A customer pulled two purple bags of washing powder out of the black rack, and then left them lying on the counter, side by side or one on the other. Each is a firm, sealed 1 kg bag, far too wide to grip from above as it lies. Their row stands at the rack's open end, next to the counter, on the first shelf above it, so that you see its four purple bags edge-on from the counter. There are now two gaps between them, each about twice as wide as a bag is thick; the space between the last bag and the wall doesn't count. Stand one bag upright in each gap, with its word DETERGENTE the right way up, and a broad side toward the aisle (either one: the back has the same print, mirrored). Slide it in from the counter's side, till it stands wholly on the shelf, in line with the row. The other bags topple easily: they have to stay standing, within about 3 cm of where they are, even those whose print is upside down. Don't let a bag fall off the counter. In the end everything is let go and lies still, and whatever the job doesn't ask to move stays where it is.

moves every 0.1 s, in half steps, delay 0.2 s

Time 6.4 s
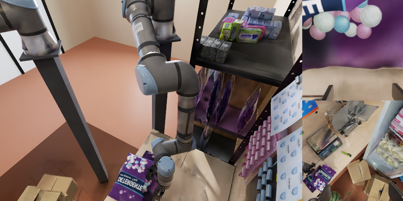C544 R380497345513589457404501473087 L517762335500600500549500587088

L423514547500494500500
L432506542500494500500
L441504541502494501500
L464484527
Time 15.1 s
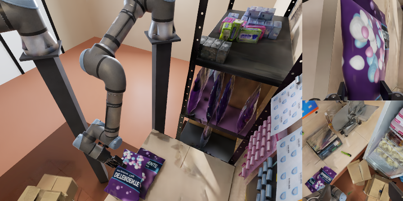C544 R380497345513589457404501473087 L460749362578559477556419483056

L556394453502458531460
L568404440503444542460
L579420433501430548460
L587430430497420550464
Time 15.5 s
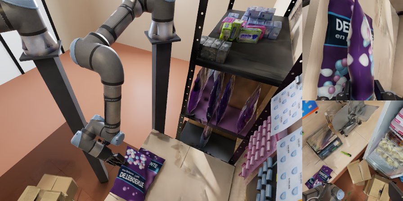C544 R380497345513589457404501473087 L465735359575564485563423488039

L593442435491412547467
L596450440486408544467
L597458446485404539468
L598462450483400535490
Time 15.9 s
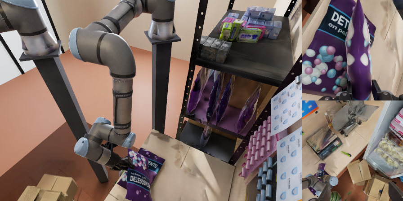C544 R380497345513589457404501473087 L475727351562578506578438511034

L597464452483400532490
L599466453481398531490
L592470458479398527490
L588472462479398524490
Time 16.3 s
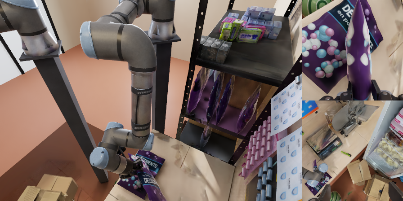C544 R380497345513589457404501473087 L487722345543588521575452546032

L581478470476398519490
L576480473476396516490
L571484479475396510490
L567486484475396508490
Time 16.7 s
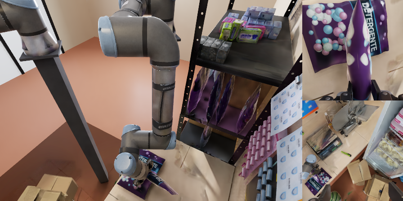C544 R380497345513589457404501473087 L498719341523593527553465577032

L564488487475396505490
L562490490473396503490
L558494491473394501490
L556496493473394501490
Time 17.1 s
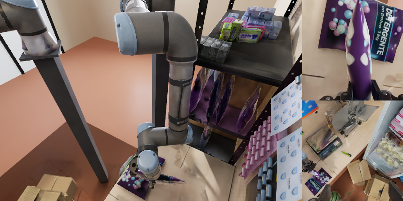C544 R380497345513589457404501473087 L507718339508597524516475596032

L555498492474394499490
L553502490476394498490
L552506489477394496490
L549512486480394496490
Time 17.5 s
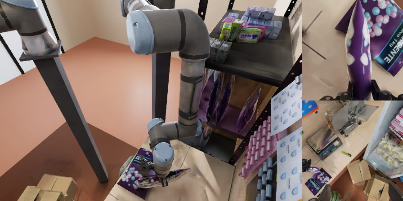C544 R380497345513589457404501473087 L514717338500599514473486595032

L541526486483398496490
L535540488487402494490
L527548487490416494490
L520554486494432495490
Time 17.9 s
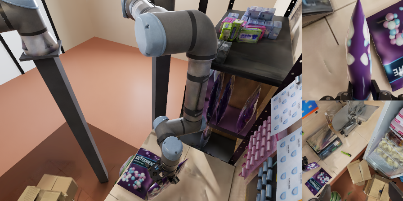C544 R380497345513589457404501473087 L520718336498600505435495576031

L513556490495452496490
L508558494497470497490
L503550497498484499490
L500540497500492500490
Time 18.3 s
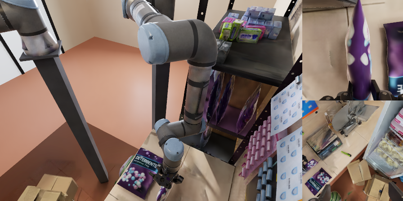C544 R380497345513589457404501473087 L523724335499600501415499553031

L498528499
L498518499
L497512500
L496510505
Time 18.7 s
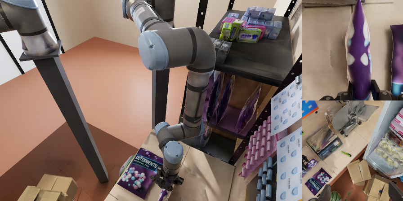C544 R380497345513589457404501473087 L523729334500600500413500549032

L500500500500500500490
hold
hold
hold
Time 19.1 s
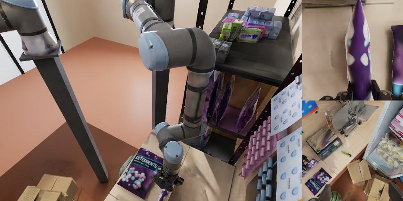C544 R380497345513589457404501473087 L523729334500600500413500549032

L500500500500500500525
L500500500500500500525
L500500500500500500525
L500500500500500500525
L500500500500500500524
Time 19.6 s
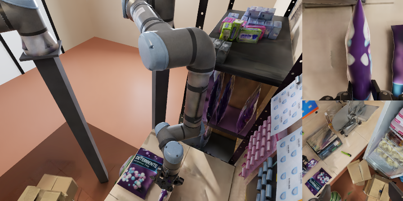C544 R380497345513589457404501473087 L523729334500600500413500549033

L500500500500500500509
hold
hold
hold
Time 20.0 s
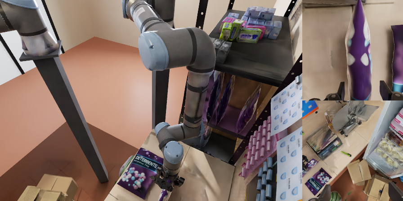C544 R380497345513589457404501473087 L523729334500600500413500549057

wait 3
L505502510496500502500
L511504520495500503500
L526510549485498508500
L538516575478498513500
L549524600473498516500
L554530615470498519500
L551534610476498516490
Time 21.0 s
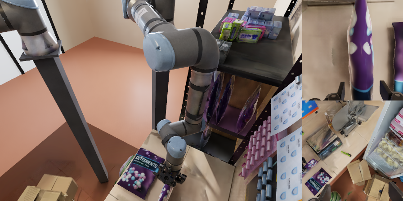C544 R380497345513589457404501473087 L527729338497600494413501549057

L546538600482498511490
L533534578489498506487
L524530561495500503490
L513522540497500503460
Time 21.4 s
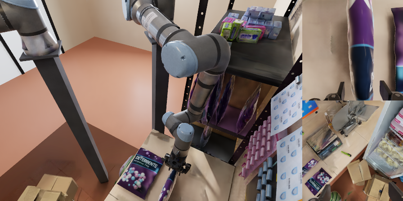C544 R380497345513589457404501473087 L533733351491598484412500548054

L508514525499500502460
L503510515500500503460
L499506510502500501460
L496506507502500501466
